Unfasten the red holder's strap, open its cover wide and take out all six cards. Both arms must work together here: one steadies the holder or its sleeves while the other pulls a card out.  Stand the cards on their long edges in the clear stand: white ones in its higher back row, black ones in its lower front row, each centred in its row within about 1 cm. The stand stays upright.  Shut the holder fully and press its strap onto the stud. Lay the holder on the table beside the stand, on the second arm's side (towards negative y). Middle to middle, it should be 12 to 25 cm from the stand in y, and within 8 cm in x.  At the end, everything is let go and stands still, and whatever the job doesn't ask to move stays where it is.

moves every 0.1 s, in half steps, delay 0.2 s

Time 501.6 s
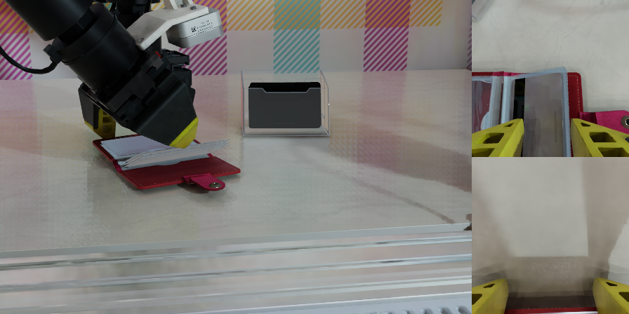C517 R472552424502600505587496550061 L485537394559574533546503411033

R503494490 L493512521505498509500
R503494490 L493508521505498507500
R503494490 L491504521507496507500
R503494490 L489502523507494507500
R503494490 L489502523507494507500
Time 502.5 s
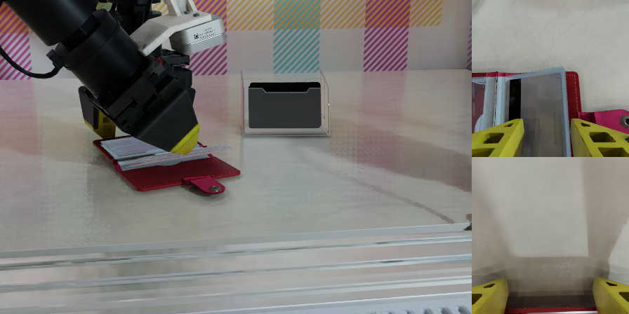C517 R472552424501600506587496550061 L485539394559575530543502410033

R503494490 L489500521507492507500
R503494490 L489502521507492507500
R503494490 L491504521507492507500
R503494490 L491504521507492507500
R503494490 L491506519507492507500
R503494490 L491506519507492505500
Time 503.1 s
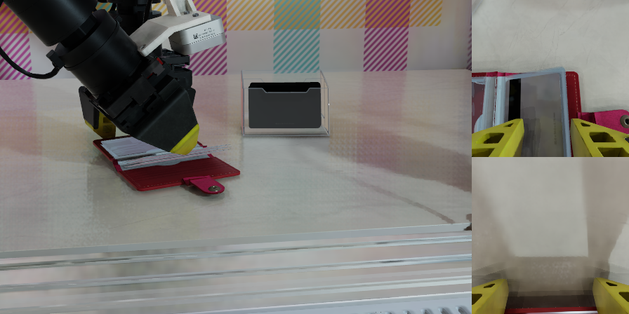C517 R472552424501600506587496550061 L485539394559575530543502410033

R503494492 L491508519507492505500
R503494492 L491506519507492505500
R503494492 L489506519507492505500
R503494492 L489504521509492505500
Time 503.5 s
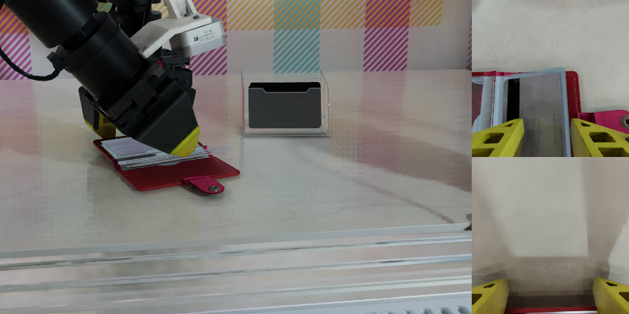C517 R472552424501600507587496550061 L485540394559575530543502410033

R503496492 L489504521509492505500
R503494492 L489504519509492505500
R503496492 L489504519509492505500
R503496492 L489504519509492505500
R503496492 L489504521509492505500
R503496492 L494502513509492505500
R503496492 L497500508509492505500
R503496492 L499500504509492505500
R503496492 L500498502507492505500
